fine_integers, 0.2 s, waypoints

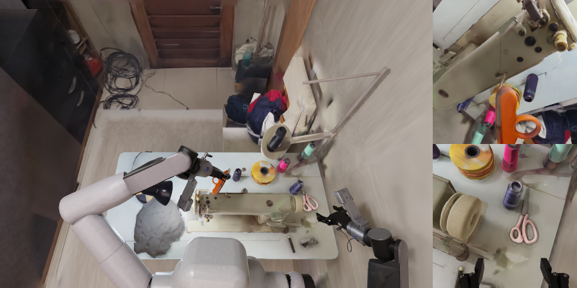R 261 -439 233, 54 17 -83, 35 -94 3, 70. L 379 -25 340, 20 -50 -84, 62 73 -29, 23. Camera 38 15 1215, 48 -1 -88, 0 -100 1
26086,-43885,23329,-28827,-5407,-8961,7040,37918,-2460,34033,8351,25866,-6100,2304

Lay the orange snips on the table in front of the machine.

26086,-43885,23329,-28827,-5407,-8961,7040,34591,-3934,34639,9616,25208,-6542,0
